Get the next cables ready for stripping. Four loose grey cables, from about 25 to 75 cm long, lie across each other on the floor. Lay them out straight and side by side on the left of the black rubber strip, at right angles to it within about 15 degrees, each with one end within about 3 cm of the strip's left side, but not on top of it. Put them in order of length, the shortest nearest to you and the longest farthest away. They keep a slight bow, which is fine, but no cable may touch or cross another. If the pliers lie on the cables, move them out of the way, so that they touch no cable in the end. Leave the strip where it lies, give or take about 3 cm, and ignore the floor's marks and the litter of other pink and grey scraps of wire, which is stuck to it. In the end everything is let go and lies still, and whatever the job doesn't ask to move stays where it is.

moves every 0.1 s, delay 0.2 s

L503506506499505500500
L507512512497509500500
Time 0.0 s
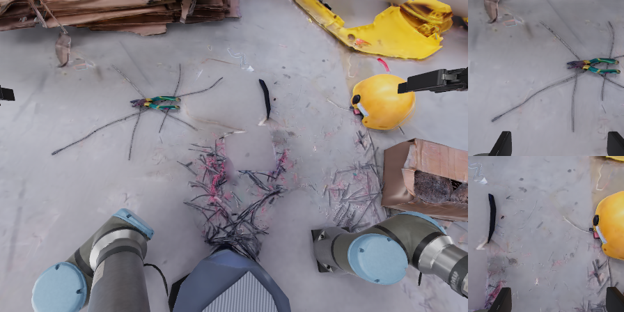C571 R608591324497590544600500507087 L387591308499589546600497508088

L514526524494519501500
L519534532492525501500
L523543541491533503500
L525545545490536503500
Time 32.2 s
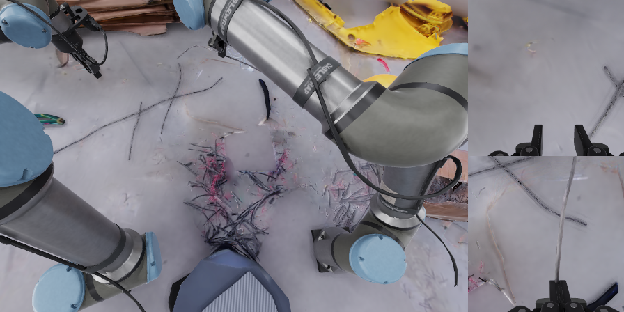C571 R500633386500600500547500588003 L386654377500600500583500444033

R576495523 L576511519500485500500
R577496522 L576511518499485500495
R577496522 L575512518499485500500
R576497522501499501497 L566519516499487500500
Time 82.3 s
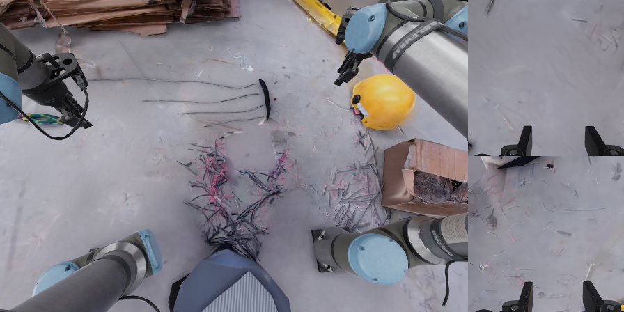C571 R598636369500600500537500593050 L397638322500600499555499417053

hold
hold
hold
hold
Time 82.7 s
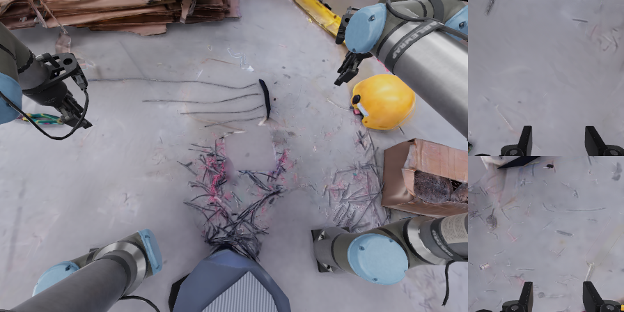C571 R598636369500600500537500593050 L397638322500600499555499417053

hold
hold
hold
hold
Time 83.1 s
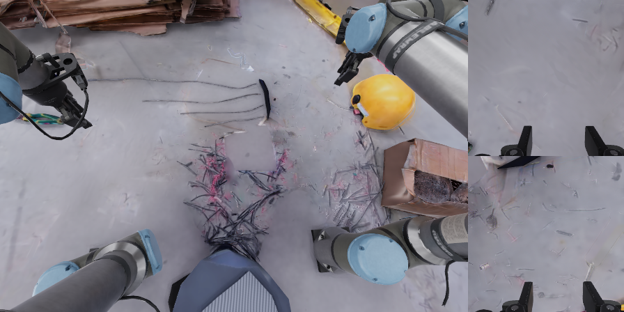C571 R598636369500600500537500593050 L397638322500600499555499417053

done
